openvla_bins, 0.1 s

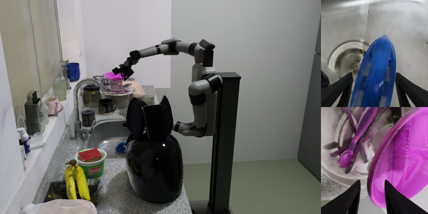R -263 -212 2288, -28 64 71, -56 -71 42, 32. L -201 223 1974, -66 68 32, 11 -33 94, 57. Base. Camera 821, 0 -94 -34

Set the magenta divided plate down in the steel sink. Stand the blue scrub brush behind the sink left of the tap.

128 131 131 128 128 127 91 128 132 129 128 129 127 164 128 128 128
